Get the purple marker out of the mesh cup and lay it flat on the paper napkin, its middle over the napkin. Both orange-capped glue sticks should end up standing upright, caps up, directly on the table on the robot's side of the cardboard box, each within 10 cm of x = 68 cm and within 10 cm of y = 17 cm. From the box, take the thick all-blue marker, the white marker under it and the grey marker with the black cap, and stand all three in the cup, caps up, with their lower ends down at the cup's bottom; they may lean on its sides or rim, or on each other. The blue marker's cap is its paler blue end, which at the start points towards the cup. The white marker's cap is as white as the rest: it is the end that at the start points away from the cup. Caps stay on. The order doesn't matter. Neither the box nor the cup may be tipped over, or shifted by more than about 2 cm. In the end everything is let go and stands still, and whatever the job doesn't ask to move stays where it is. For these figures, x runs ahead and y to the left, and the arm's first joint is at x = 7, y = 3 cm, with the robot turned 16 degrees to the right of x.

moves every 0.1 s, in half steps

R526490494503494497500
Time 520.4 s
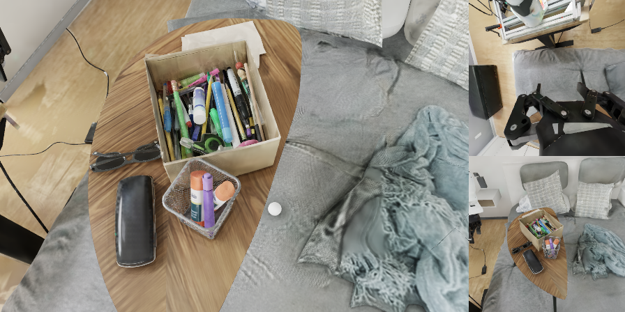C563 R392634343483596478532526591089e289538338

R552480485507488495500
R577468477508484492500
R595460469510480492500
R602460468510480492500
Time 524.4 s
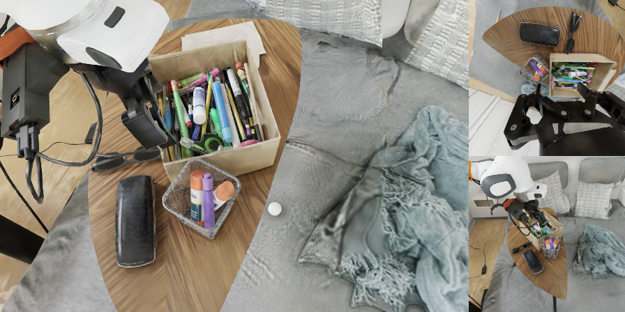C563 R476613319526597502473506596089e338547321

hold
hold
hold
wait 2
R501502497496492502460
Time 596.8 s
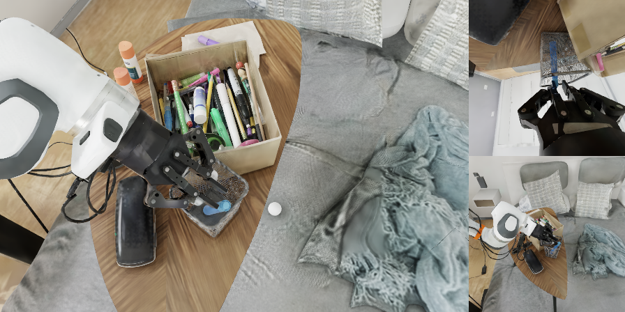C563 R494636299571563468550488586023e348552327

R497504508
R498500505
hold
hold
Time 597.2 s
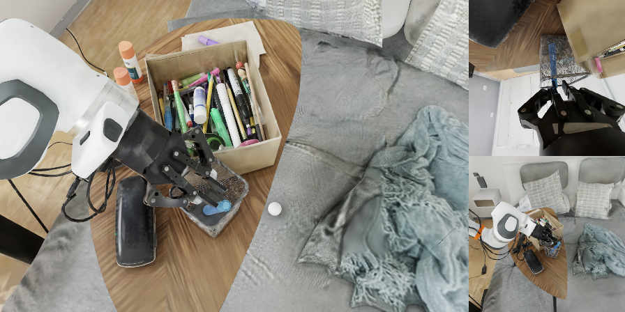C563 R493636299571563468550488586023e348552327

hold
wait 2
R498498496
R498498496
R498498496
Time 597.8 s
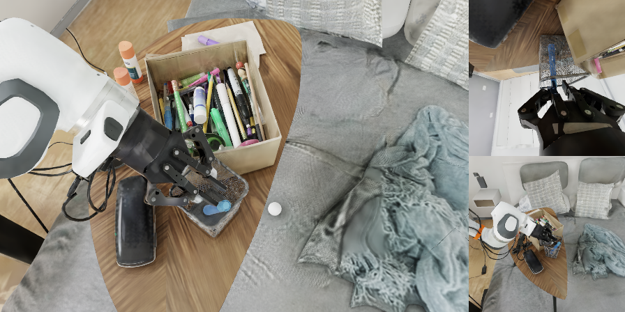C563 R494636300571563469549488586023e348552327

R498498496
hold
hold
hold
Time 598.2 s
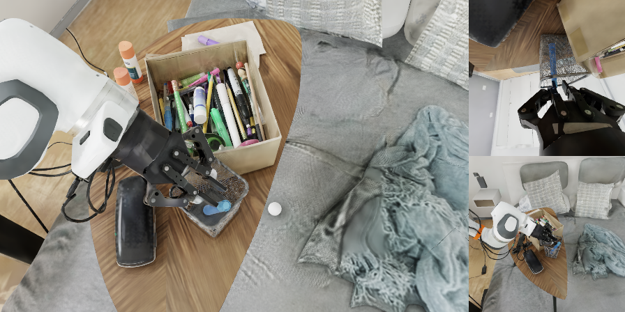C563 R494636299571563469549488586023e347552327

hold
hold
hold
R485480506
R472458512
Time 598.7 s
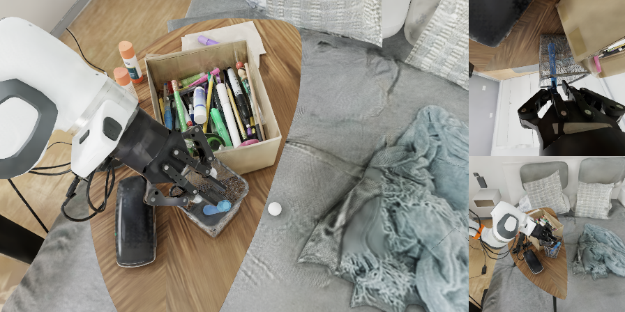C563 R493635300571563469549488586023e347551326

R472444527510504504500
R473438539521506509500
R485452552532508515500
R495468561538510519500
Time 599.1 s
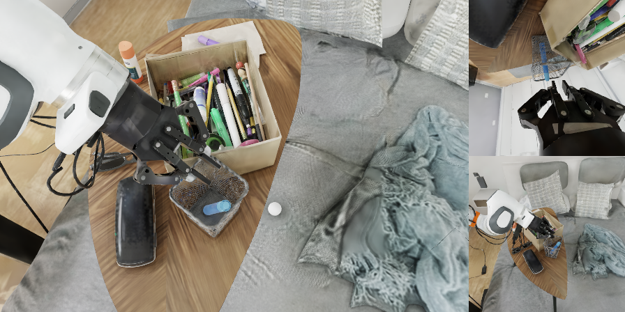C563 R491627306567570474553479582023e341548325

R507482562542512522500
R517488560542512523500
R528488558542514523500
R538490554542516523500
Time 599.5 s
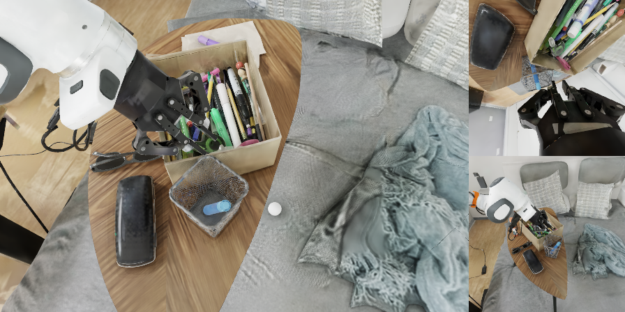C563 R489624317556582488561469573023e339547324

R546498552542518523500
R554506551542520523500
R558516550542520523500
R561522548543522525500
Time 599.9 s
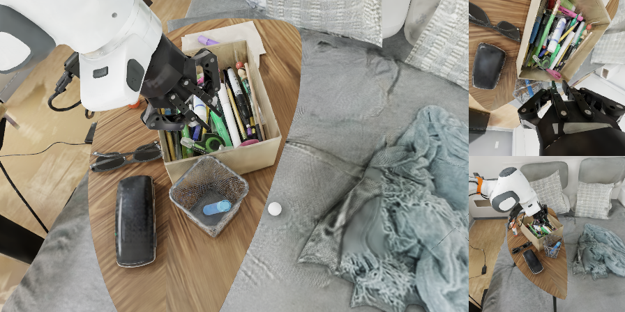C563 R491624326546589501569464563023e343549324

R561528548542524528500
R562532550543526530500
R562536550541528531500
R564542549539530531500
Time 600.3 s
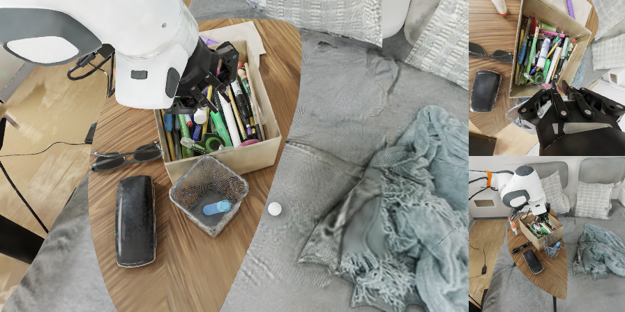C563 R494627338530594518580465549023e354558322

R562550544536528530500
R559552536531526528500
R555552527525524524500
R548540512518522516500
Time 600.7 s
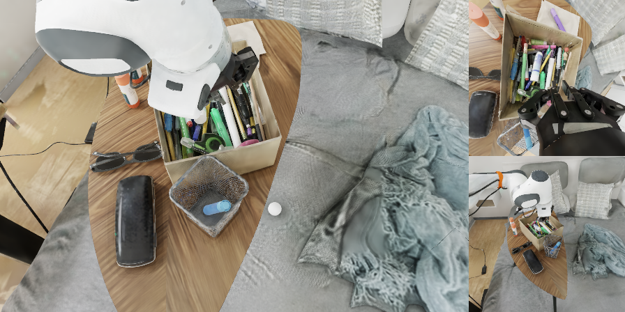C563 R498633345519593531587470538023e364568321

R544536506512520512500
R536534502508518510500
R530532500506516508500
R528532499506514508500
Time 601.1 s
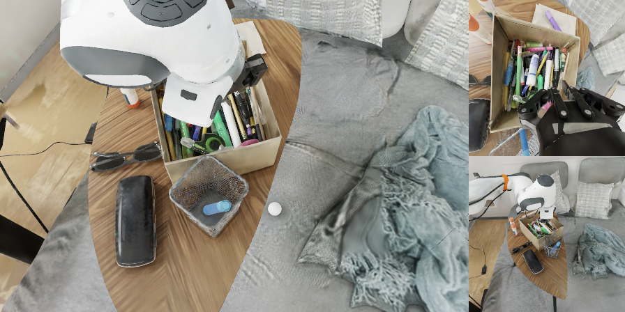C563 R500637347516592535590471534023e368573321

R525532498503514507500
R524532496503514507500
R524532496503516507500
R523530497503516507500
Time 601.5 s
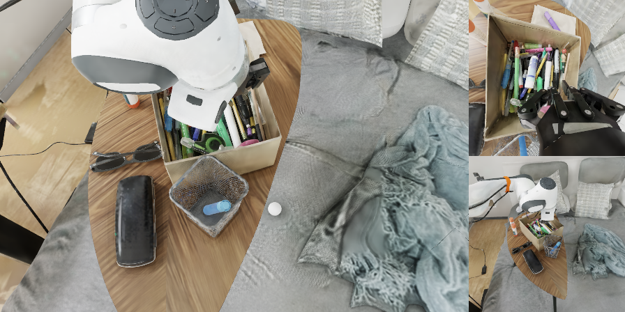C563 R501639348515592537591472532023e370576321

R521526493500514506500
R520520492500514506500
R520516490500512504500
R520514490500512504500
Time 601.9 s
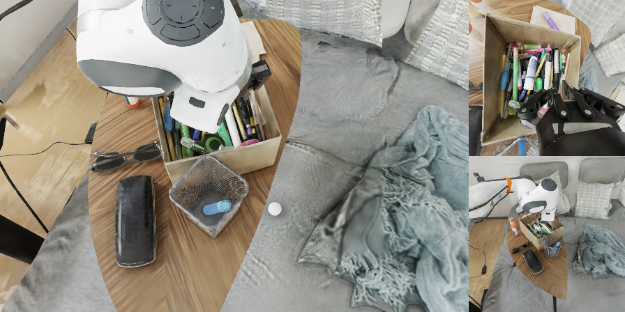C563 R501640348514592538591473531023e371578321

R518516490500512504500
R518516490498512505500
R518514490497510503500
R517508489496508500500
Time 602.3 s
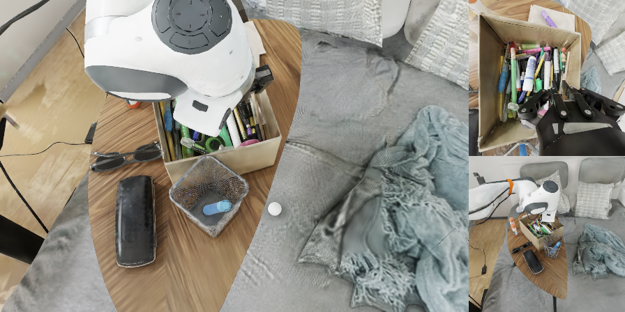C563 R502642348513592538593475528023e372580321

R512500488496506500500
R507494491
R501492493
R498494494
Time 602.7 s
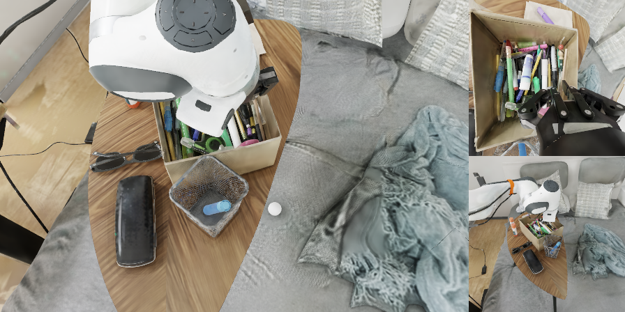C563 R504642348515592537593475526023e373582322

R496500495
R495502498
R495502498
R496502500
R496502500
R496502500
R496502500
R496502500
hold
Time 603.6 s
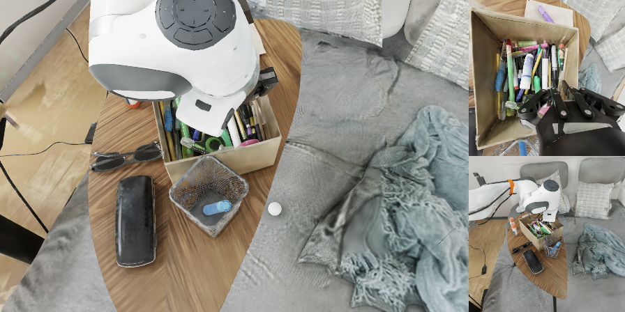C563 R504642347514592536593475526023e373582322

hold
hold
R497496499
R499496498
R499496498
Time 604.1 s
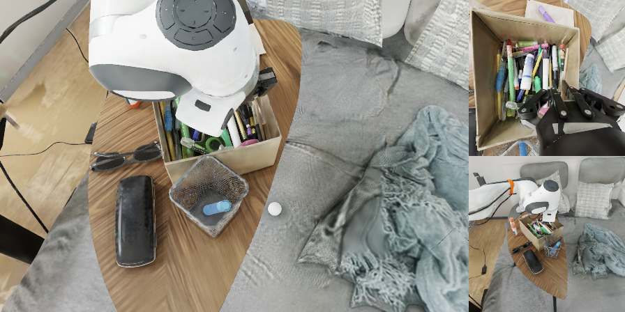C563 R503642347514592536593476526023e373582322

hold
hold
hold
hold
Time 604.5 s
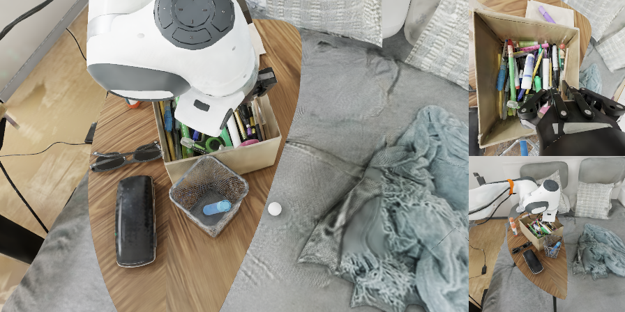C563 R503642347514592536593476526023e373582322

hold
hold
R506514508498500496500
R508528514494500496500
R508536518494500496500
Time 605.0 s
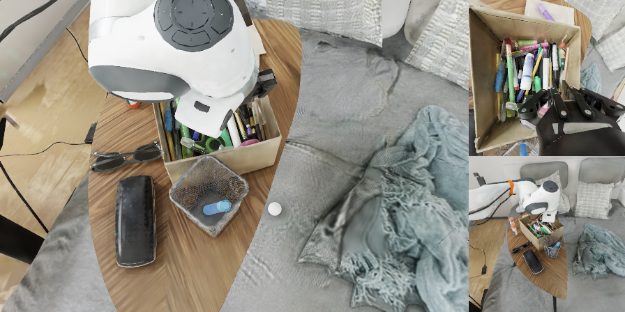C563 R503643347515592535593475526023e373581322

R508538520495500498500
R507532517
R509528511
R511518506
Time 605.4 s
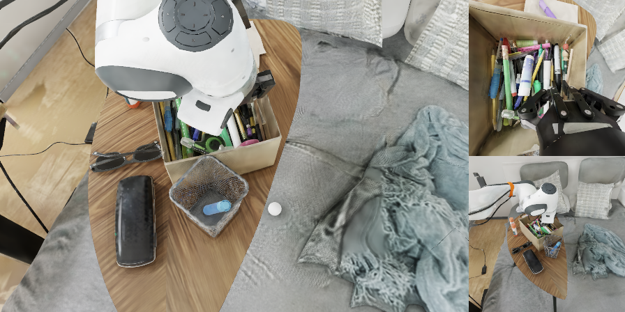C563 R503648350515593534593475527023e373581323

R510516504
R510516504
R510516504
R510516504
R510516504
R510516504
R510514504
R510514504
R510514504
R510514504
R510514504
R510514504
R510514504499502498477
R510514504499502498477
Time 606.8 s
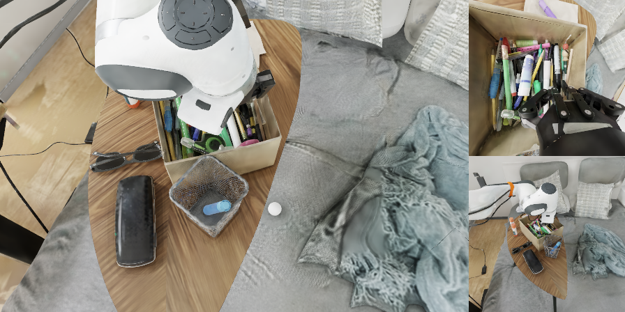C563 R503648350515593534593475527016e373581323

R510516504499502498481
R508514503499500498488
R508514503499500498488
R508514503499500498488
R508514503
R508514503
R508514503
R508514503
R509498501
R510484498500502496490
R511468495
R510454492500502494490
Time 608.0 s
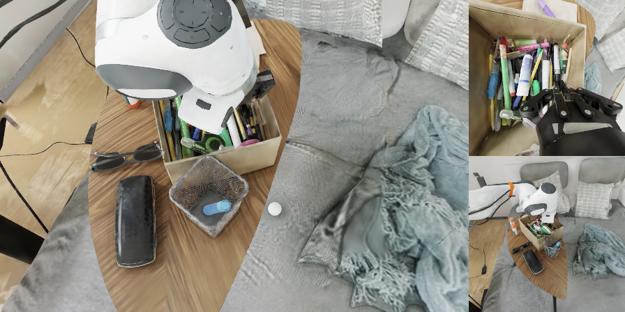C563 R504647350516593533593474527012e373581323

R508456492500502494490
R504462494
R500470496
R498478496
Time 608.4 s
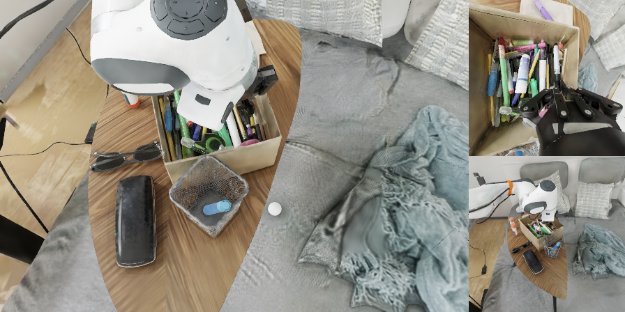C563 R505644349519593533592472527012e372580323

R497482497
R497484497
R497488497
R495494498
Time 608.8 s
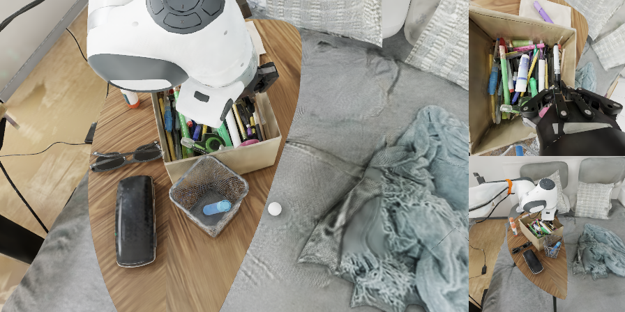C563 R506642349520592533592471526012e372579323

R495498498
R496502500
R496502500
R494502500
R496502500
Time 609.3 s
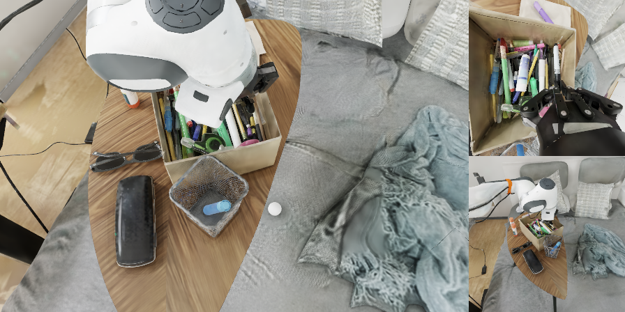C563 R505642349519592533592471526012e372579323

hold
hold
hold
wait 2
R500464489493494494490
